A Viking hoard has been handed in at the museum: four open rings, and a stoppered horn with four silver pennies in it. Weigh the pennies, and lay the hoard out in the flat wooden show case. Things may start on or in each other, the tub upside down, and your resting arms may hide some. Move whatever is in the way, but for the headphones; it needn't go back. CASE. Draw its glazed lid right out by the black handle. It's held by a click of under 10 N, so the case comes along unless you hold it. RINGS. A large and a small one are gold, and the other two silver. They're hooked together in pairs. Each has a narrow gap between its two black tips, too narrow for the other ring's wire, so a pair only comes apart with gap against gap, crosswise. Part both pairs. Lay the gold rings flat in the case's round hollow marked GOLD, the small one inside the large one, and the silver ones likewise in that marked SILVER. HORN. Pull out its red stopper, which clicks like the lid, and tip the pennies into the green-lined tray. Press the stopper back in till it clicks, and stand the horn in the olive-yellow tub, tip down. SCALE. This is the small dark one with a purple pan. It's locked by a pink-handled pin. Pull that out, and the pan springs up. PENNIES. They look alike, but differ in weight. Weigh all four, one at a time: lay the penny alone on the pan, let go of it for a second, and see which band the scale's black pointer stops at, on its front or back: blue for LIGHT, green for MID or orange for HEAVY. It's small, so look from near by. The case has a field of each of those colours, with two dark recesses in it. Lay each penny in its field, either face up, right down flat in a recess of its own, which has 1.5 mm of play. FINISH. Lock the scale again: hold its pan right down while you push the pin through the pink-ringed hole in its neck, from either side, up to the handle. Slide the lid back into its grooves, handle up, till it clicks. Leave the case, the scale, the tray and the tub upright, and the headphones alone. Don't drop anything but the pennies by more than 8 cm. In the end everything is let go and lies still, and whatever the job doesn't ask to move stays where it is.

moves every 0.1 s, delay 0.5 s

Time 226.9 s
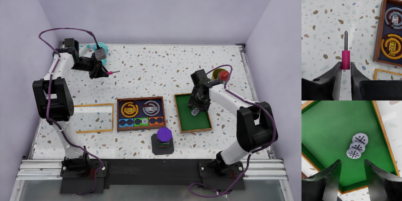C561 R563730368508596528593503462044 L455706403583551522527498404014

R502506501500503497500
R502505501500503497500
R502505500499503497500
R502505500499502497500
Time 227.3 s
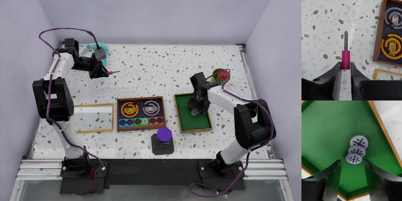C561 R563735368510596527588504453044 L455706403583551522527498404014

R502504500499502497500
R501502500
R500500500500500499460
R500500500500500499460
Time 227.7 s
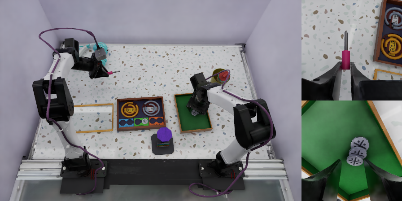C561 R563735368510595528587505452044 L455706403583551522527498404014

R499500500500500500470
R499499500500500500472
R499499500500500500472
R499499500500500500472
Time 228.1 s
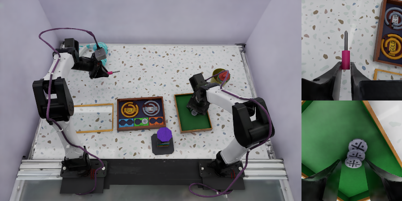C561 R563737368513595527586502450037 L455706403583551522527498404014

R499492500
R499484500
R500476500
R500469501
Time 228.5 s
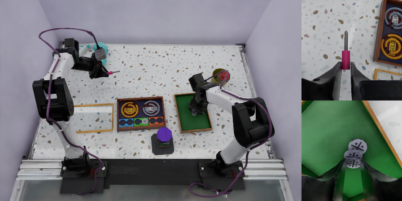C561 R564737368514595527586502450029 L455706403583551522527498404014

R500473501
R500480500
R500487499
R500490499
R500490501
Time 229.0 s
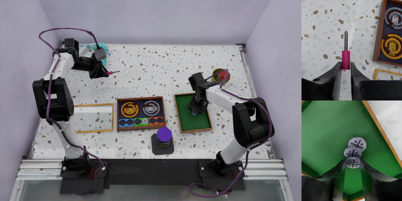C561 R564736368514595526586501450029 L455706403583551522527498404014

R500490502
R499490503
R499492503
R499496502
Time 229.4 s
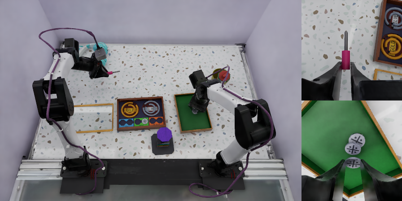C561 R564731368515596526586500450029 L455706403583551522527498404014

R500499500
hold
hold
hold
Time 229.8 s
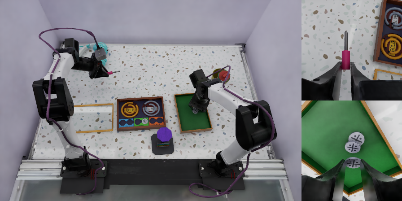C561 R563729368514595527586501450029 L455706403583551522527498404014

hold
R494488494499499501490
R488476488498499502490
R479459480496499503490
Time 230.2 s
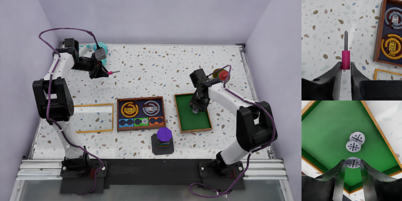C561 R563729368514595527586502450029 L455706403583551522527498404014

R473449473495500504490
R470447464492501504490
R470451456489502503490
R472464453487503502490
R474475453487504502490
R476483455487504502490
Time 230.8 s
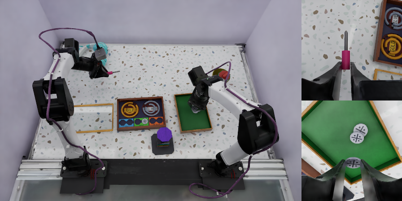C561 R559720367512595528588503452029 L455706403583551522527498404014

R474489456487504502490
R470492458488504503490
R468497459488504503490
R468502459487505503490
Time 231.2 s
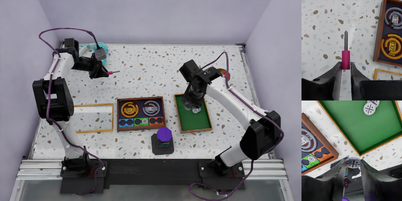C561 R548704359507596526589506454029 L455706403583551522527498404014

R467504461487505503490
R467506463487505503490
R476506473489505502490
R479506476491504501490
